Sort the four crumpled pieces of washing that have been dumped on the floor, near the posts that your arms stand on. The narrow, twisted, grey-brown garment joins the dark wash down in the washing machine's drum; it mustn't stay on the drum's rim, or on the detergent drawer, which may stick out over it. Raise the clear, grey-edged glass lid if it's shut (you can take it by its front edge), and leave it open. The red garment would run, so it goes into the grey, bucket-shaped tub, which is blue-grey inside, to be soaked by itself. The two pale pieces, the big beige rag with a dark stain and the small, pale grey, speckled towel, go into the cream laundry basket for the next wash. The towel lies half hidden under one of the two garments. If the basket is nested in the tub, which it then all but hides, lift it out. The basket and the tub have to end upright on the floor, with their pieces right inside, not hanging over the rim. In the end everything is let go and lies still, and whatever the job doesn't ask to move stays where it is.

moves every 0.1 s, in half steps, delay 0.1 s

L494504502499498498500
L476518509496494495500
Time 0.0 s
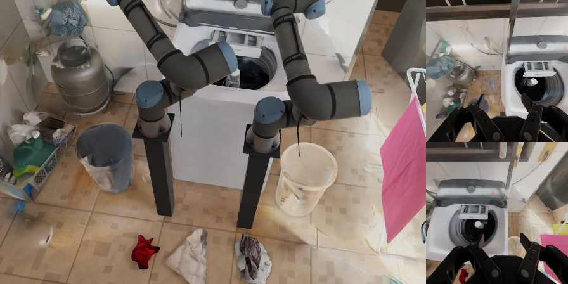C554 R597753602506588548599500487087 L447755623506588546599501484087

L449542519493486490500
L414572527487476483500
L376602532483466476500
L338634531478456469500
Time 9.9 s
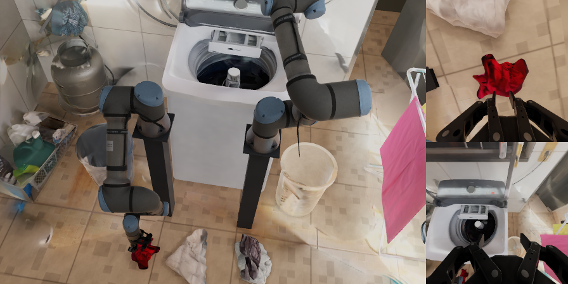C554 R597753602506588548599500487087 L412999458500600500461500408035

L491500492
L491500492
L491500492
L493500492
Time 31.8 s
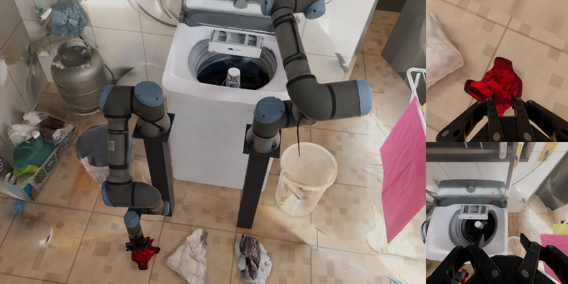C554 R597753602506588548599500487087 L414999455505598483404500471035

L498508501
L498508501
L501510502
L500500500
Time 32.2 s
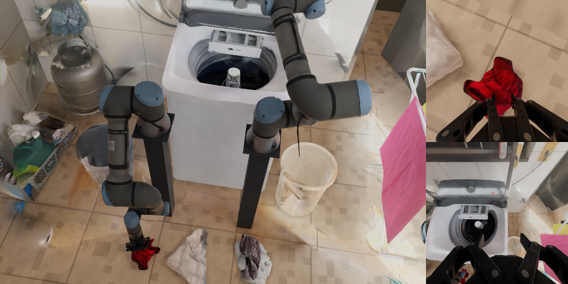C554 R597753602506588548599500487087 L414999455505598483404500471035

L500500500
L500496500
hold
L500498500500500500490
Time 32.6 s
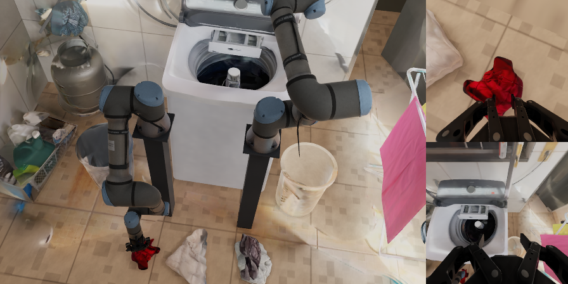C554 R597753602506588548599500487087 L414999455505598483404500471035

L499500498500500500490
L499502498500500500481
L499502498500500500481
L499504498500500500479
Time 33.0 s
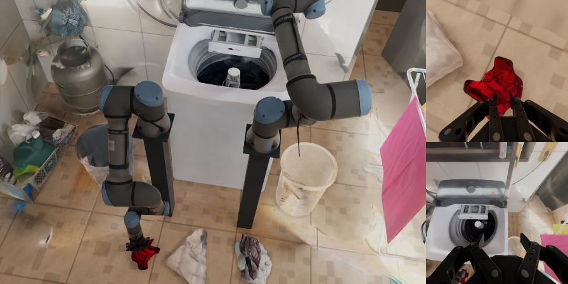C554 R597753602506588548599500487087 L414999455505598483404500471027

L500504500500500500483
L501504502500500500480
L501504504500500500484
L501504504500500500488
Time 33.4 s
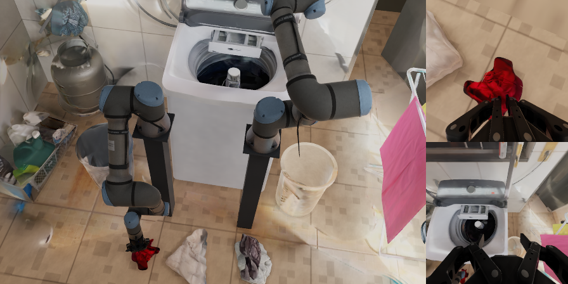C554 R597753602506588548599500487087 L414999454505598483404500471011

L501504504500500500490
L501502504500500500490
L499502504500500500490
L499502504
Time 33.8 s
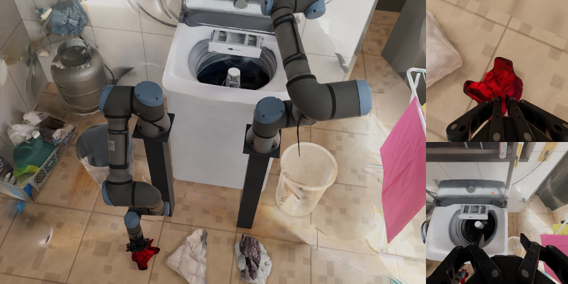C554 R597753602506588548599500487087 L414999454505598482404500471011

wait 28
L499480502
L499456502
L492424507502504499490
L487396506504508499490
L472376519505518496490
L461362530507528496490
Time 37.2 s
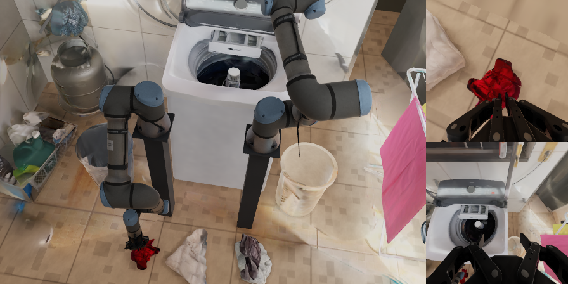C554 R597753602506588548599500487087 L413999455505598483404500473010

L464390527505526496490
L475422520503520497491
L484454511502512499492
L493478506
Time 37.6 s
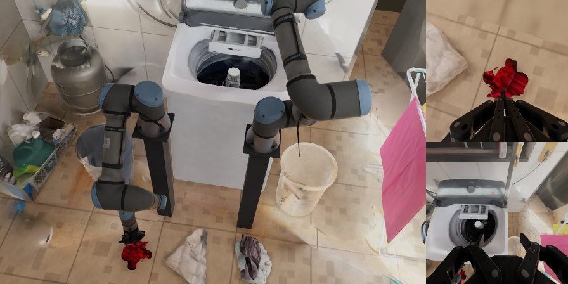C554 R597753602506588548599500487087 L409999459505599485402502483001

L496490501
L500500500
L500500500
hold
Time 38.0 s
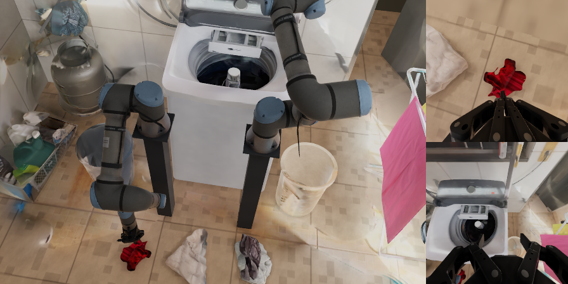C554 R597753602506588548599500487087 L409999459505599485401502485000

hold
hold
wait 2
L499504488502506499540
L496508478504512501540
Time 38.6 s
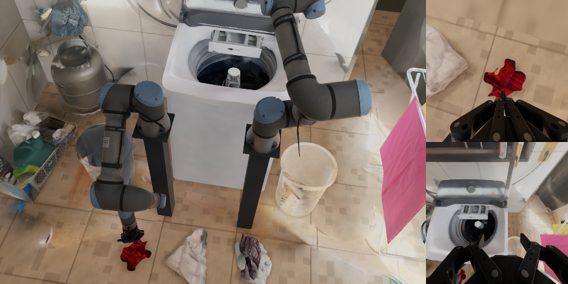C554 R597753602506588548599500487087 L409999459505599485401502485000

L491510469508520500540
L491510461508524500540
L489510455508526500540
L488510453508528500540
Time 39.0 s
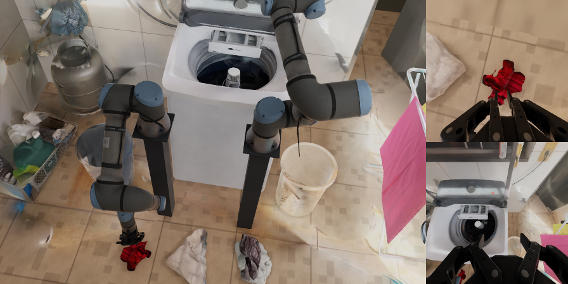C554 R597753602506588548599500487087 L408999456504599487400503491032

L488510453511528501540
L488510453511528501540
L492506465508520500540
L492506467506520500529
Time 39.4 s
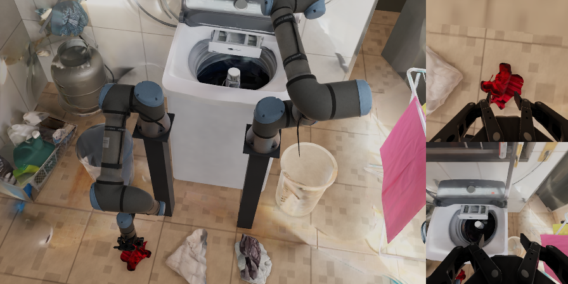C554 R597753602506588548599500487087 L407999451502600491400503503066

L491506469506518500515
L491506469506518500508
L491506469506518500500
L493506469506518500500
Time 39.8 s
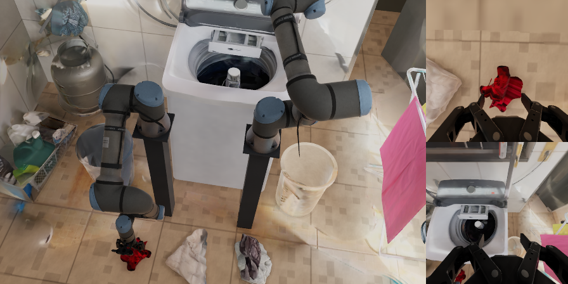C554 R597753602506588548599500487087 L406999447502600494401502510087

L494504473504516501500
L495504476504514501500
L494502479504512501500
L494502481504512501500
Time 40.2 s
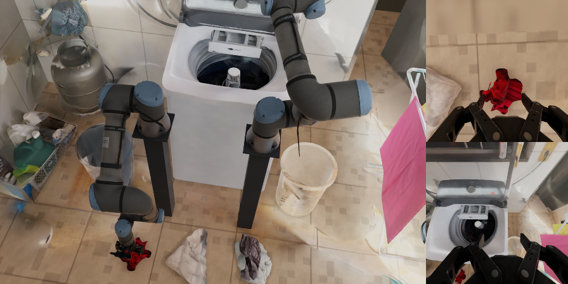C554 R597753602506588548599500487087 L405999444501600496402502517087

L494502481504510501500
L495502483502510499500
L495502483502508499500
L496502485502508499500
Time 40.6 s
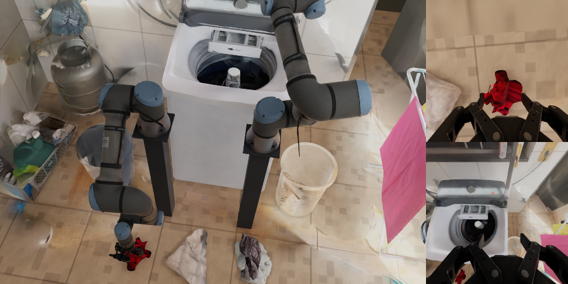C554 R597753602506588548599500487087 L405999442501600497402501521087

L496502487502508499500
L497502488502508499500
L497502488502506499500
L497500488502506499500
